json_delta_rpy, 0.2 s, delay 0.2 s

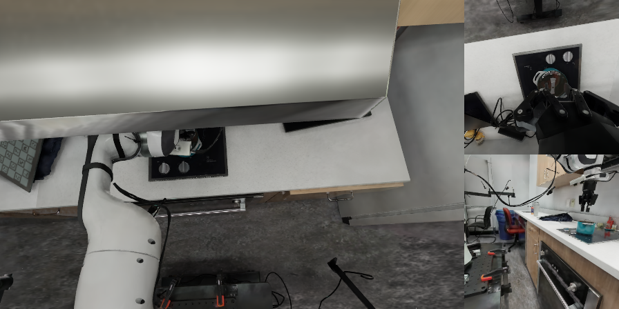R 700 -2 160, 0 0 -100, 11 99 0, 45. Camera 412 -162 953, 27 -2 -96, -5 -100 0

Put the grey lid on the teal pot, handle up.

{"arm": {"position": {"x": 0.4, "y": 0.1, "z": -0.2}}}
